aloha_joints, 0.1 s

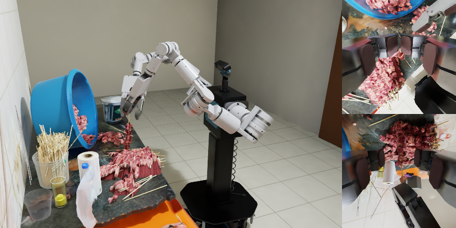R joints 38 84 121 49 11 57 117, 643 36 995, 28 65 -70, -92 39 -1, 73. L joints -37 97 -27 -30 -89 100 -8, 671 101 1045, 41 -33 -85, -64 -77 0, 14. Torso joints 10. Base. Head 0 26. Camera 886 1754 1640, -26 -90 -34, -96 28 0
[-0.653, 1.697, -0.479, -0.531, -1.559, 1.754, -0.148, 0.14, 0.671, 1.464, 2.114, 0.863, 0.190, 1.003, 2.036, 0.73, 0.010, 0.000, 0.000, 0.000, 0.000, 0.459]

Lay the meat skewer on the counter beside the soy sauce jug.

[-0.653, 1.697, -0.479, -0.531, -1.559, 1.754, -0.147, 0.14, 0.655, 1.472, 2.116, 0.864, 0.194, 0.983, 2.034, 0.71, 0.010, 0.000, 0.000, 0.000, 0.000, 0.459]
